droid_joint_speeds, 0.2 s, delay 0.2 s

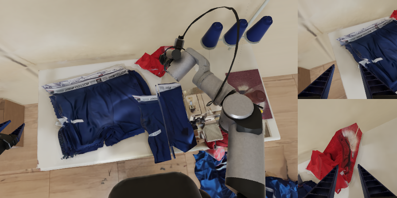R joints -80 -39 79 -52 -72 45 -26, 619 -189 77, 54 2 -84, -32 -92 -23, 46. L joints -51 122 -91 -105 31 -25 29, 368 476 223, 74 -27 -62, -34 -94 0, 58. Camera 189 -27 978, 26 -4 -96, -14 -99 0

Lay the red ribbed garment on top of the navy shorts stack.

[0.01, 0.02, -0.01, 0.04, -0.01, -0.01, -0.03, 0.56, 0.00, 0.00, 0.00, 0.00, 0.00, 0.00, 0.00, 0.44]
